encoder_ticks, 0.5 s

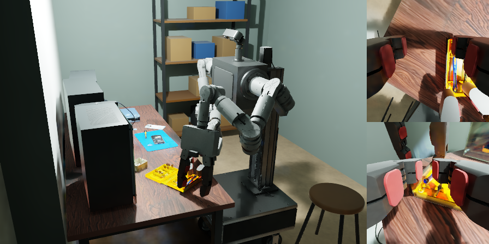R joints -90 112 30 -61 96 -11 -105, 392 332 60, 58 79 -21, 80 -60 -1, 33. L joints -139 -58 147 -121 -49 118 -99, 441 438 36, 19 15 -97, 49 -87 -4, 106. Camera 935 1680 852, -32 -88 -34, -94 34 0
1020,3328,2389,1352,3137,1928,855,33,466,1383,3717,670,1495,3394,920,106

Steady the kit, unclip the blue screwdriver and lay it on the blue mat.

1112,3318,2331,1437,3004,1894,1108,9,466,1383,3717,670,1495,3393,920,106
